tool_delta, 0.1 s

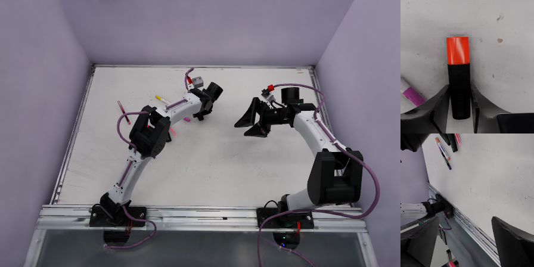R 157 780 445, -78 57 26, 58 81 -2, 72. L -9 932 620, -20 78 59, 95 0 32, 26. Camera 954, 0 88 48, 100 0 0

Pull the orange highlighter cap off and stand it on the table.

R500500500500500500500 L520496475502502503474
